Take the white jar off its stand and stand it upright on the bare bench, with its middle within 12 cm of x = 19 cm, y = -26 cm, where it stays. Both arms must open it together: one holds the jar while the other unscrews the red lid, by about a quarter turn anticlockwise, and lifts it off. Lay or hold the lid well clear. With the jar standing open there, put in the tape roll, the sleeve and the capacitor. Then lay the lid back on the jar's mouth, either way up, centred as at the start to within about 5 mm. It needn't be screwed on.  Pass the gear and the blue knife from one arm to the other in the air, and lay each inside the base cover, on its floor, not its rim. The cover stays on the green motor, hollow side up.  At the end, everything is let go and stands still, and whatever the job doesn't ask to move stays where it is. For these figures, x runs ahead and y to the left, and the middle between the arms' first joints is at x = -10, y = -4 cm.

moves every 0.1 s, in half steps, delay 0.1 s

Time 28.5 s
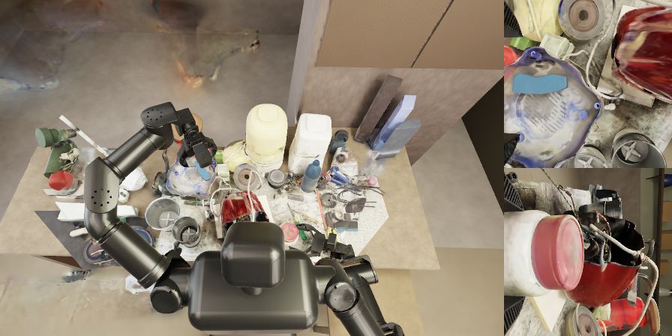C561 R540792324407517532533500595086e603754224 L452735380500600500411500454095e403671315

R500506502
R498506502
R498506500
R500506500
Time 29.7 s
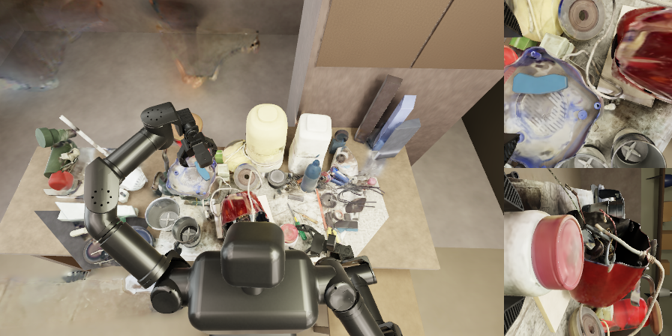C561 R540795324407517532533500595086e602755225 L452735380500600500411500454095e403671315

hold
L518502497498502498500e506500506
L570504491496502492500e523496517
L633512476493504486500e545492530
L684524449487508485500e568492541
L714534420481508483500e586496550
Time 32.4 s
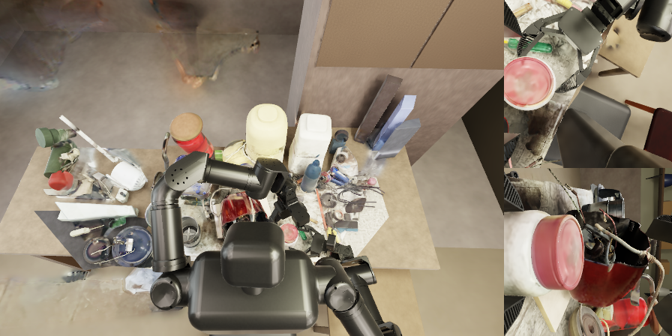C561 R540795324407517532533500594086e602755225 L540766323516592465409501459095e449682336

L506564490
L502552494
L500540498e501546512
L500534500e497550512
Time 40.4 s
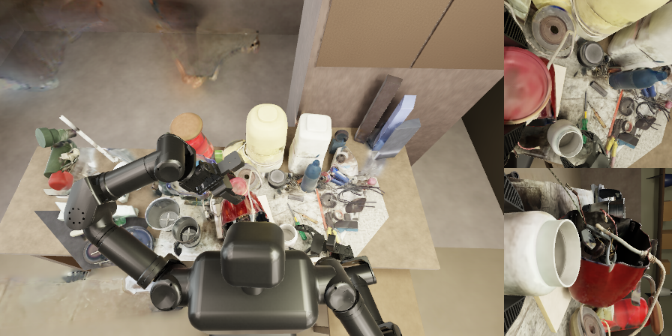C561 R540795324407518532533501595088e602755225 L492728349548585522540501408077e394682313

R500494506502502500505
R500494504
R500496504
hold
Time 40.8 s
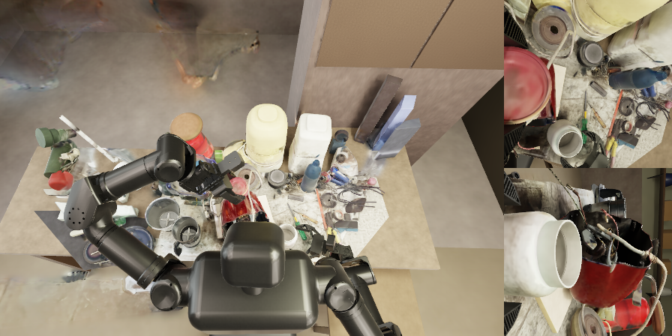C561 R540795324407518532533501594095e602755224 L492728349548585522540501408077e394682313

hold
R504486500
R506474500
R508472498
R508474496
R506474496
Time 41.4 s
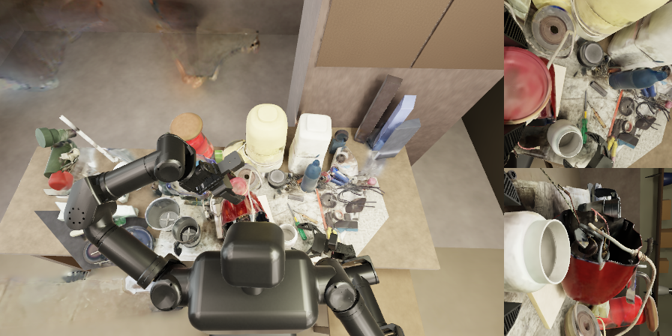C561 R541790324407517533534500594095e603753223 L492728349548585521540501408077e394682313

R504480496
R506480496
R508476496
R508474496
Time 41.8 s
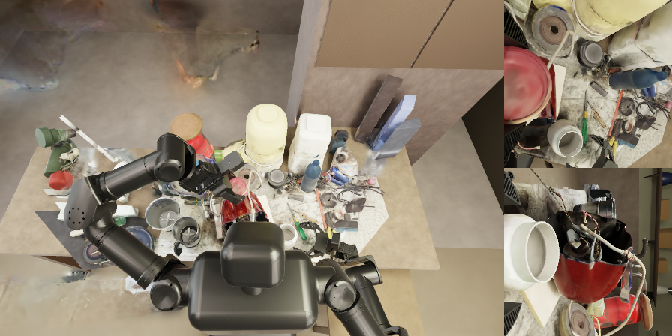C561 R542785323407517533534500594095e604750222 L492728349548585521540501408077e394682313

R506474496
R506474496
R504478496
R506480496
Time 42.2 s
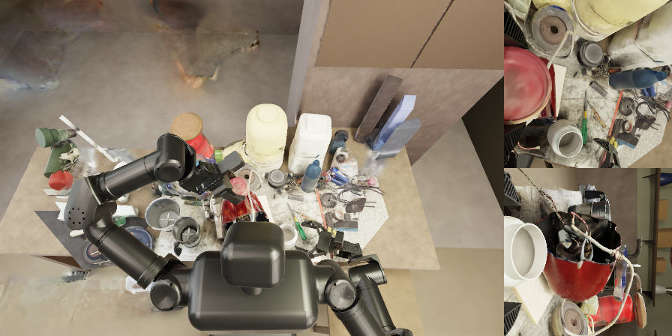C561 R544780323407517533534500594095e605747220 L492728349548585521540501408077e394682313

R506476496
R506474496
R506474496
R508474496
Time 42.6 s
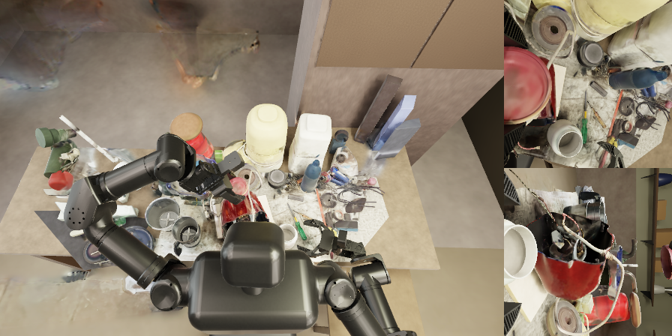C561 R545774323407517533534500594095e606745219 L492728349548585521540501408077e394682313

R506480496
R502492496
hold
hold
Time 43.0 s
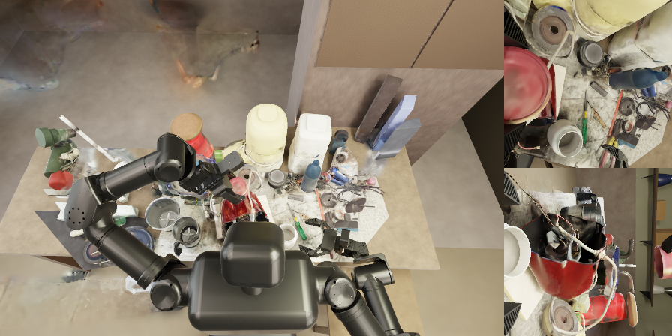C561 R546771322407517533534500594095e607743218 L492728349548585521540501408077e394682313

hold
R500500500e504500504
R500500504498498500500e510498510
R498502508498496500500e521496517
R499502514496496498500e531492527
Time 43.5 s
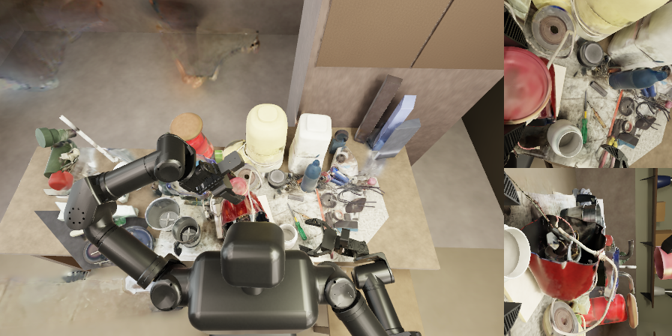C561 R546771322407518532532501595095e608742219 L492728349548585521540501408077e394682313

R499504518494494498500e538488534
R499504522494492496500e546486544
R499506526492492494500e551480554
R497508528490492494500e553474562
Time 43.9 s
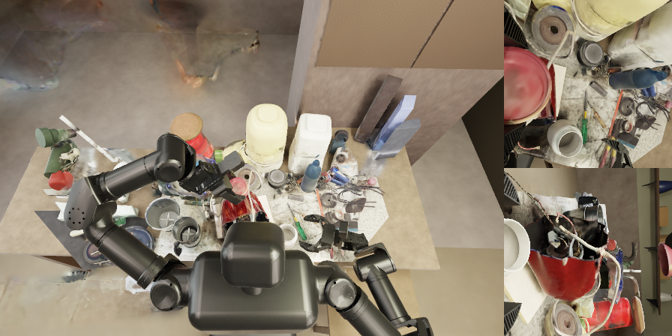C561 R545772326406521527528505596095e616739227 L492728349548585521540501408077e394682313

R497510530490492492500e553470570
R496512532487490489500e554464580
R494514536487490487500e550458590
R492514540487490485500e547450598
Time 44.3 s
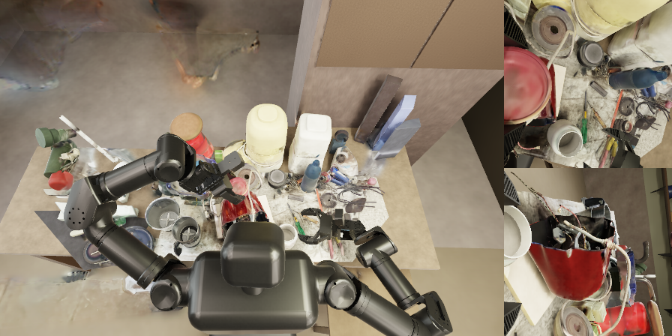C561 R544773332406528518522512597095e627732242 L492728349548585521540501408077e394682313

R492518540485490481500e539444602
R492520540487490477500e529436607
R492522542489492475500e519430609
R492524542489492473500e507424612
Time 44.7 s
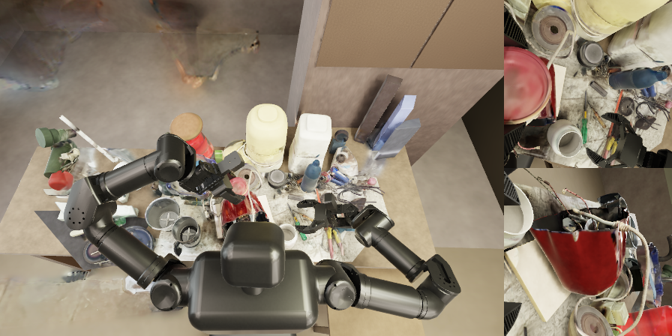C561 R542777341410543509518519597095e634720264 L492728349548585521540501408077e394682313

R494524540488492469500e495420612
R494524540490494466500e483420609
R496522542494494466500e469414604
R502522542496494462500e457412600
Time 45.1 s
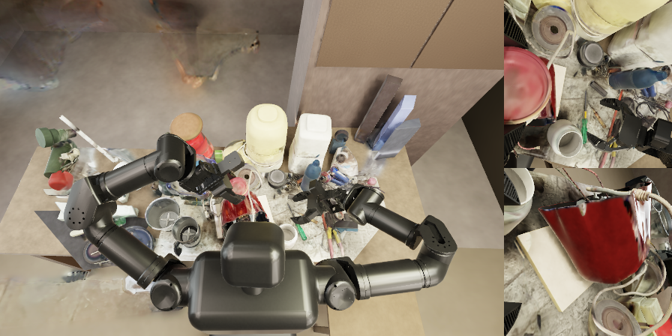C561 R540782349421562500518523596095e633704287 L492728349548585521540501408077e394682313

R504522542498496460500e444414593
R504518542500496460500e434416585
R506516540502496460500e426420578
R508512540504496462500e419424568
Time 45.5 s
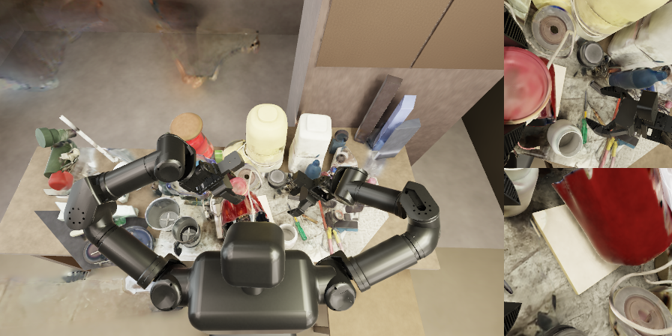C561 R540786357442581497521519596095e621686306 L492728349548585521540501408077e394682313

R510508538506496462500e415430558
R512506537506498462500e410436548
R510500536508498464500e410444540
R512498533510496465500e411450530
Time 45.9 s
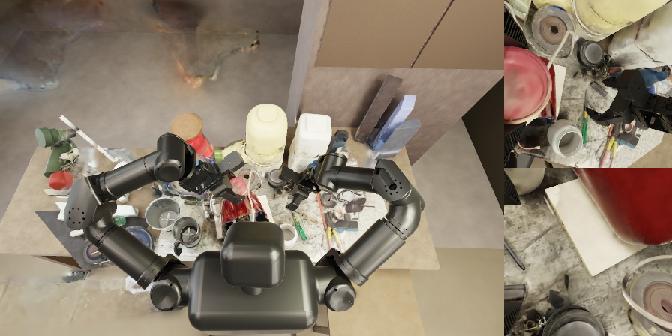C561 R542788364466594499523510597095e603672318 L492728349548585521540501408077e394682313

R509496530510496467500e415456524
R511494527509498470500e419464518
R509492526509498474500e426470511
R505490526511498477500e434476507
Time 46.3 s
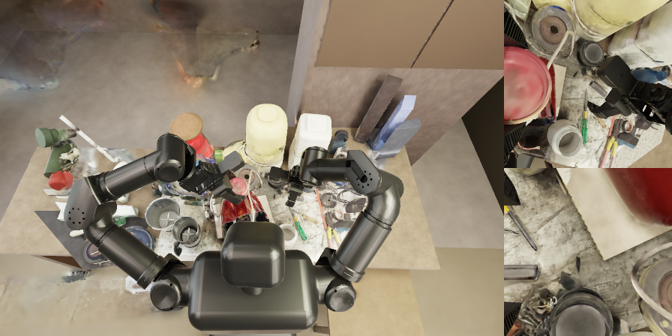C561 R543788369488599504522499598095e586664323 L492728349548585521540501408077e394682313

R505492520509498482500e444480505
R507492516507498486500e456486502
R507494514506500490500e470490499
R504494510504500494500e482494501
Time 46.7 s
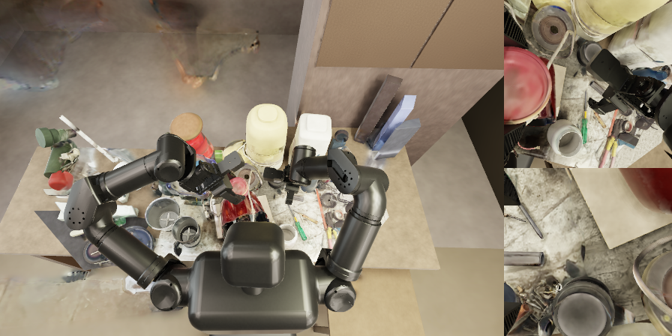C561 R544787371500600509520491598095e576661324 L492728349548585521540501408077e394682313

R504496508e492498500
R504496506
R502498504
R502498504
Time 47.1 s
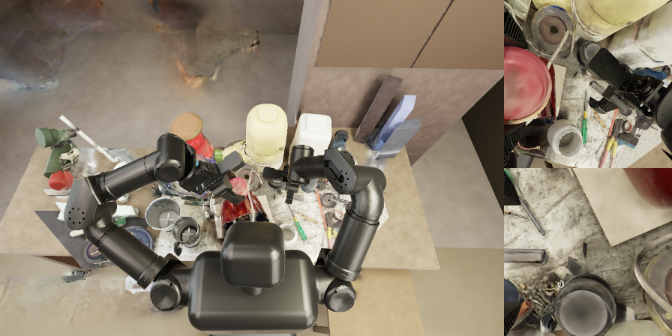C561 R545787372502599510520490598095e574660324 L492728349548585521540501408077e394682313

R502498504
R500498504
hold
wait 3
R502512502500500500460
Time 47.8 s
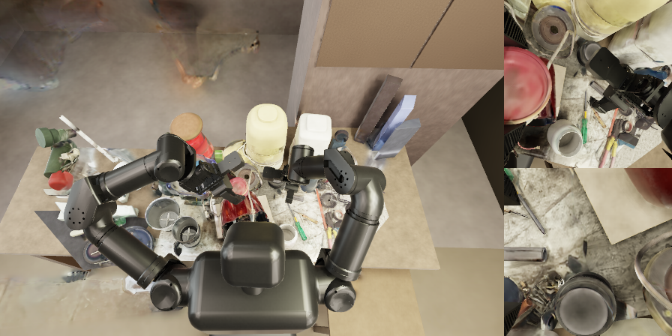C561 R545786373502599510520490597095e574660324 L492728349548585521540501408077e394682313

R502524502500502500460
R504532500498502500460
R504532502498500500463e523536521
R504528504500500500478e529538521
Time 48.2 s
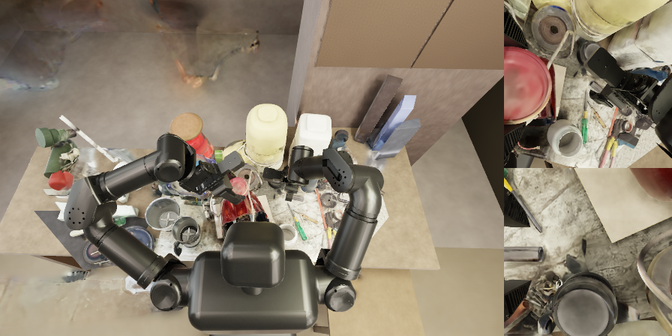C561 R545790373502599510520489597053e574663326 L492728349548585521540501408077e394682313

R500530500498502502488
R500530500
R502532502
R504532502500502500500e515534515
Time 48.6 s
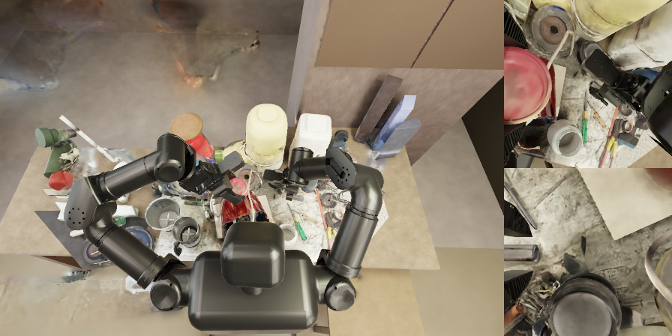C561 R546796374502599510521490597037e577669329 L492728349548585521540501408077e394682313

R504530502e517534515
R500528500
R500530502
R500530502
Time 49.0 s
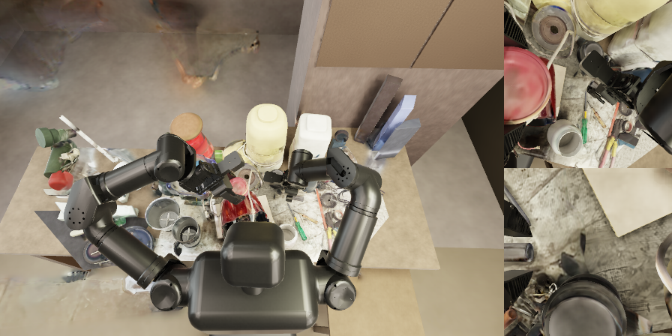C561 R546802375502599510522489597037e579674332 L492728349548585521540501408077e394682313

R500528500
R500516498500500500474e508520508
R502508498500500500474e510514504
R498502498498500500480
